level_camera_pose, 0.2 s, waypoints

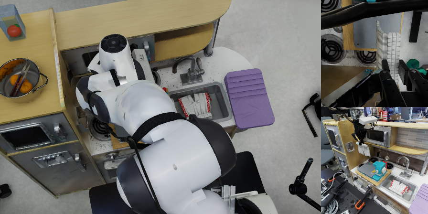R -133 1154 565, -3 100 2, 28 3 -96, 18. Camera 1462, 0 91 42, 100 0 0
R467789391497600502528503404018

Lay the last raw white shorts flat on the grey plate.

R467802400498599511529511405000
